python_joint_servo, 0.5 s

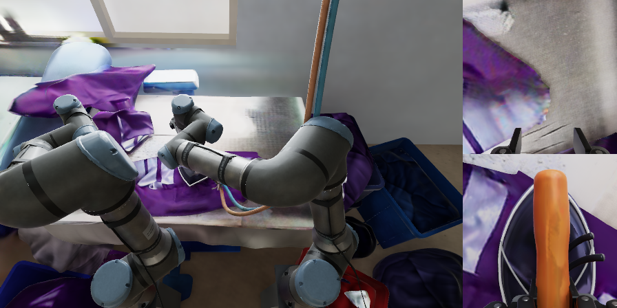R joints -39 -117 -90 -63 90 19, 509 121 108, 0 0 -100, 52 -85 0, 29. L joints -53 -102 -110 -58 90 231, 494 493 114, 0 0 -100, 25 97 0, 55. Camera -82 -28 992, 56 -2 -83, -1 -100 2
right.servo_j([-0.685, -2.042, -1.578, -1.095, 1.575, 0.330])
right.gripper.move(0.029)
left.servo_j([-0.929, -1.782, -1.928, -1.006, 1.570, 4.028])
left.gripper.move(0.055)

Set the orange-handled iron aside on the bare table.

right.servo_j([-0.701, -2.005, -1.550, -1.159, 1.575, 0.315])
right.gripper.move(0.000)
